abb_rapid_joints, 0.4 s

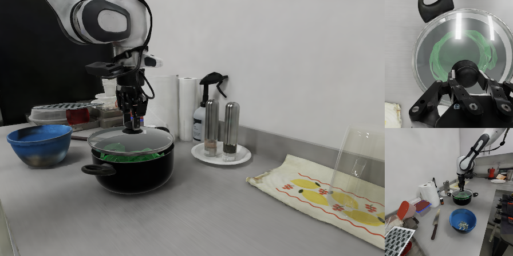R joints -5 23 5 -118 -3 139 1, 586 3 174, -4 3 -100, 0 100 3, 46. Camera 239 -596 368, 68 68 -29, 71 -70 2
MoveAbsJ [-5.1,22.6,4.8,-117.9,-2.5,139.2,1.5], vmax, fine, tool0;
g_MoveTo 46.5;

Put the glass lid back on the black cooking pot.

MoveAbsJ [-4.1,20.4,4.3,-119.6,-4.1,140.9,3.8], vmax, fine, tool0;
g_MoveTo 6.1;
